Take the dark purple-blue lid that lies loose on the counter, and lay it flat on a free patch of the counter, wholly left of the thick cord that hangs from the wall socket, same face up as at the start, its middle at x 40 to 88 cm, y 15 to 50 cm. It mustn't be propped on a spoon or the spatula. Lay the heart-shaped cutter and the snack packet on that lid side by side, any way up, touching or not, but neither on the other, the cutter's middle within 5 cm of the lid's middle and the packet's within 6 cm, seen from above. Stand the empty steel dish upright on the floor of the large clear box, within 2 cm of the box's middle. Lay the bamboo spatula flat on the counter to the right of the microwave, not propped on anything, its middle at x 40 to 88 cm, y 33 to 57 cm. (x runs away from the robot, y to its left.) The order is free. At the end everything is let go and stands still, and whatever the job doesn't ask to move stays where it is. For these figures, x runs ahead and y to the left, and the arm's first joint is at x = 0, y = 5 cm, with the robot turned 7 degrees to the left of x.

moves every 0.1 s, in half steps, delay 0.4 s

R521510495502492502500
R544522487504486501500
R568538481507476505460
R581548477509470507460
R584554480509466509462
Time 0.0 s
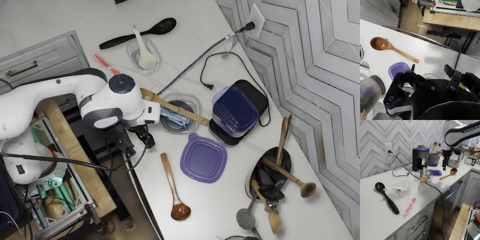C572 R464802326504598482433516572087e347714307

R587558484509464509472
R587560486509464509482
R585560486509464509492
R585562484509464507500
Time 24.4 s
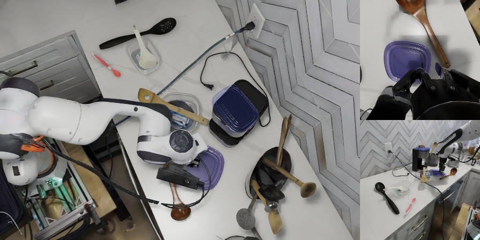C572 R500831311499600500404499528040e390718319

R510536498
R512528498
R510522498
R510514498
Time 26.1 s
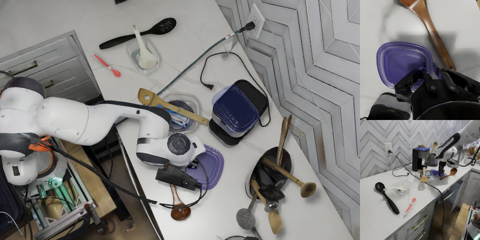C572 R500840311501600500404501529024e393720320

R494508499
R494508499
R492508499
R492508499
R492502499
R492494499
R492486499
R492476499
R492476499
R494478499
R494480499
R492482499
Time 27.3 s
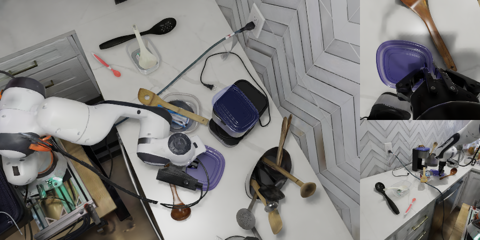C572 R500840311501600500404501529020e393720320

R492482499
R492482499
R494482499
R493484497
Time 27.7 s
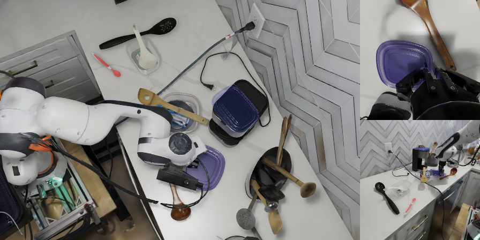C572 R500839311500600500404500529020e393720320

R493488497
R493492497
R496496499
R496500499
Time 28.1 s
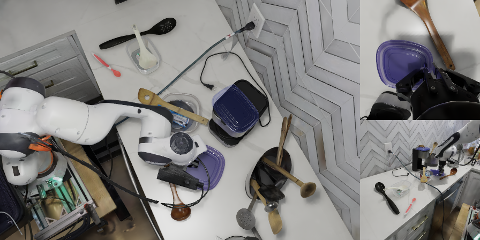C572 R500838311499600501404499529020e393720320

R496504499
R496504501
R496504501
R496504501
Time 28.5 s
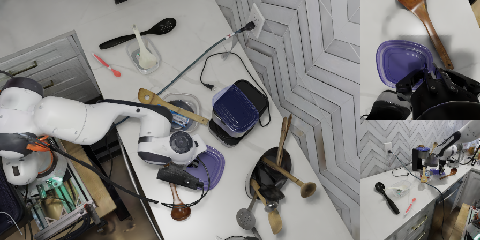C572 R500836311499600500404499528020e392719320

hold
hold
hold
hold
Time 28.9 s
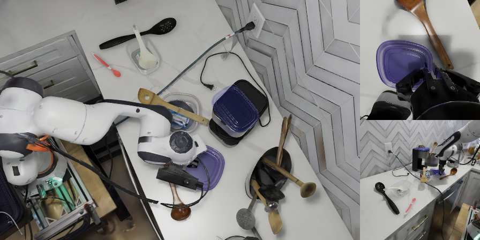C572 R500837311499600500404499529020e392719320

hold
R505478495
R509456491
R501416492500504498490
R491382497500506500490
R467366522502508502490
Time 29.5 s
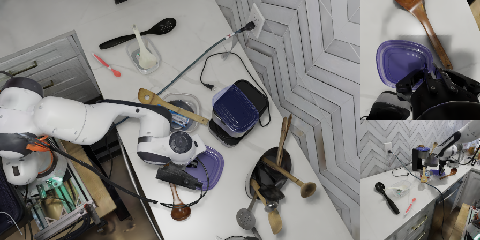C572 R499837311499600500404499529020e391719320

R444364543502508502490
R426380571500508502490
R418398592500508502490
R423426598500508502490
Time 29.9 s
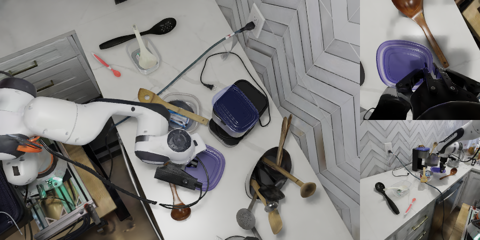C572 R499827310500600499405500531020e386717319

R430448594500506502490
R441462585
R459476559
R465478560498504502490
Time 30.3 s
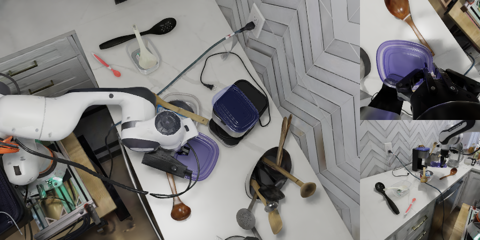C572 R490808320500600500406500535020e373714316

R468478566498506502490
R468476580498506502490
R474480565
R475480571500504502490
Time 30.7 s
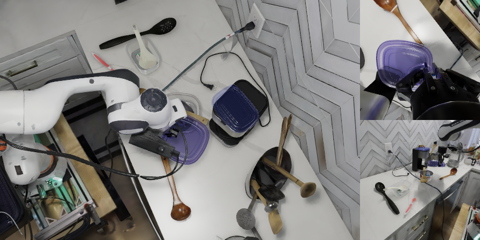C572 R482802332500600501407500537020e364713314

R478480575
R478480587500506502490
R481482572
R484482579
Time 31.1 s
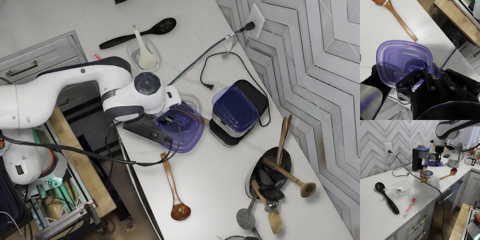C572 R478799343500600500408500539020e361713315

R489480583503504504490
R491478597503506504490
R495482582503504506490
R498484589503504506490
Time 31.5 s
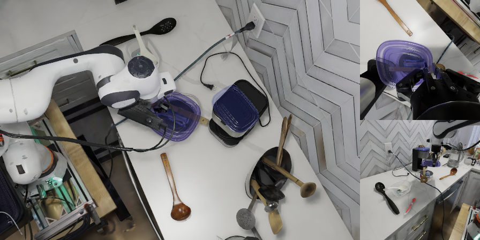C572 R474797353501600499409501541020e360713315

R503488595503506508490
R505490607503506508490
R507494592503504508490
R509496596504504510490
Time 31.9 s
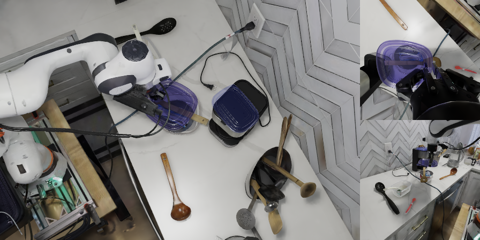C572 R471795363502600499410503543020e360713316

R510498600504506510490
R512496610504506510490
R511498593503504508490
R512500597504504510490
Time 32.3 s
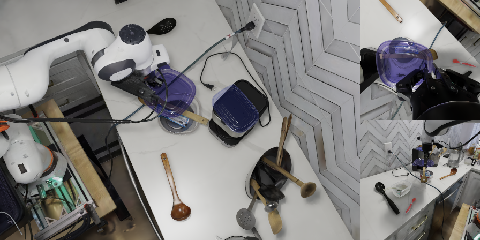C572 R470793374503600499411503545020e362713319

R514502601504504510490
R516502613504506510490
R514504597504504510490
R516508599502504510490
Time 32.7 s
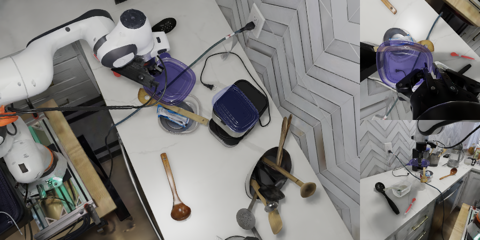C572 R470792386503600499412503547020e367713322

R518510600502504510490
R522510610502504510490
R521510594501504508490
R524516595501504508490
